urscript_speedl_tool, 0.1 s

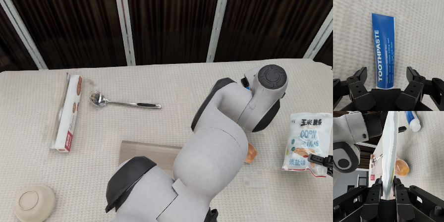R 417 728 272, -80 35 49, 38 92 -3, 16. L 343 836 523, 25 91 32, 89 -35 29, 71. Camera 878, 0 86 51, 100 0 0

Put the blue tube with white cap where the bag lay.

speedl(in_tool([0.000, 0.000, 0.000, 0.00, 0.00, 0.00]), a=5) # right
rq_move(208) # right
speedl(in_tool([-0.018, -0.033, -0.181, 0.14, -0.13, -0.18]), a=5) # left
rq_move(0) # left
